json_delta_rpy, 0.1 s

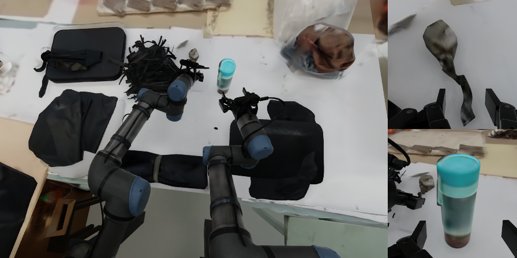R 809 -299 175, 86 27 -43, 30 -96 0, 86. L 981 -105 29, 73 -13 -67, -18 -98 0, 48. Camera 467 -195 870, 22 7 -97, 11 -99 -4

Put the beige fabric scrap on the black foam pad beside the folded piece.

{"left": {"position": {"x": 1.7, "y": -0.6, "z": -1.0}, "rotation": {"roll": -0.1, "pitch": -0.2, "yaw": 0.1}, "grip": 0.09}}
